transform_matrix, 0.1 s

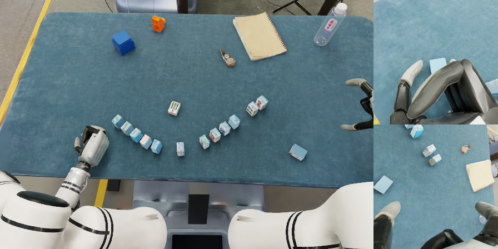R 324 -396 220, 45 44 -77, 87 -3 49, 100, tips 3 71 143, -1 162 136, -16 84 83, -30 82 71, -46 85 63. L 306 376 43, 54 54 -64, 70 -71 -1, 47, tips 21 87 128, 37 129 143, 35 81 84, 45 81 68, 59 83 57. Camera -4 7 856, 39 3 -92, 2 -100 -3
right matrix: -0.192 0.871 0.453 0.324 0.896 -0.034 0.444 -0.396 0.401 0.491 -0.773 0.220; gripper: 0.100; thumb: 0.003 0.071 0.143; index: -0.001 0.162 0.136; middle: -0.016 0.084 0.083; ring: -0.030 0.082 0.071; little: -0.046 0.085 0.063
left matrix: 0.459 0.704 0.542 0.306 0.449 -0.711 0.542 0.376 0.766 -0.005 -0.642 0.043; gripper: 0.047; thumb: 0.021 0.087 0.128; index: 0.037 0.129 0.143; middle: 0.035 0.081 0.084; ring: 0.045 0.081 0.068; little: 0.059 0.083 0.057

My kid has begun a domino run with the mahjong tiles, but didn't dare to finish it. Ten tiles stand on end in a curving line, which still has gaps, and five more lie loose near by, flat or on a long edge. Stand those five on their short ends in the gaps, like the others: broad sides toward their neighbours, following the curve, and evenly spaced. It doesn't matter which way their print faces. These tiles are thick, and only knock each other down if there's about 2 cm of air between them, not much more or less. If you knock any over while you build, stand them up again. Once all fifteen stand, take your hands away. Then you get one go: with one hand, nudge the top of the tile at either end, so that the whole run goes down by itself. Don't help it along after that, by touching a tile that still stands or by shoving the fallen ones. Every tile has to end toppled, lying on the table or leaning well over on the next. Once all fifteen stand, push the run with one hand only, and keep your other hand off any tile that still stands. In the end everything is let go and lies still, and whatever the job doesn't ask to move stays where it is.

left matrix: 0.461 0.704 0.540 0.306 0.453 -0.710 0.539 0.363 0.763 -0.004 -0.646 0.028; gripper: 0.055; thumb: 0.020 0.087 0.128
